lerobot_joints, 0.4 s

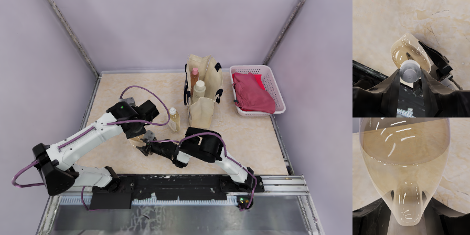R joints 68 134 52 81 1 -1, 201 196 51, 38 92 -2, 92 -38 -1, 47. L joints -47 78 73 -80 -34 -67, 199 188 192, 44 32 -84, 40 -91 -14, 30. Camera -111 -22 854, 50 3 -86, 0 -100 -3
{"right_j1.pos": 68.4, "right_j2.pos": 133.7, "right_j3.pos": 51.5, "right_j4.pos": 81.2, "right_j5.pos": 0.7, "right_j6.pos": -0.8, "right_grip.pos": 51, "left_j1.pos": -47.1, "left_j2.pos": 77.9, "left_j3.pos": 72.6, "left_j4.pos": -80.0, "left_j5.pos": -33.7, "left_j6.pos": -67.3, "left_grip.pos": 33}

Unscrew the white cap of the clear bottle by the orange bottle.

{"right_j1.pos": 68.4, "right_j2.pos": 133.7, "right_j3.pos": 51.5, "right_j4.pos": 80.9, "right_j5.pos": 0.7, "right_j6.pos": -0.9, "right_grip.pos": 5, "left_j1.pos": -47.8, "left_j2.pos": 76.8, "left_j3.pos": 78.0, "left_j4.pos": -82.6, "left_j5.pos": -36.5, "left_j6.pos": -68.3, "left_grip.pos": 0}
